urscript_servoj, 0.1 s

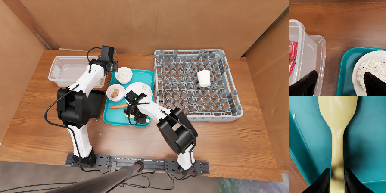R joints 43 116 75 -55 -1 -31, 250 -12 28, -6 -2 -100, 96 -26 -5, 18. L joints -9 123 101 -34 -14 -8, 549 209 133, 57 15 -81, 9 -99 -12, 62. Camera 35 -36 872, 40 2 -92, 6 -100 1
servoj([0.7488, 2.0179, 1.3124, -0.9530, -0.0261, -0.5440]) # right
rq_move(207) # right
servoj([-0.1502, 2.1469, 1.7580, -0.5850, -0.2417, -0.1457]) # left
rq_move(85) # left

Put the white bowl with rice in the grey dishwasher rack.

servoj([0.7460, 1.9266, 1.4356, -1.0926, -0.0278, -0.5471]) # right
rq_move(255) # right
servoj([-0.2153, 2.1490, 1.7682, -0.5677, -0.3105, -0.2118]) # left
rq_move(92) # left
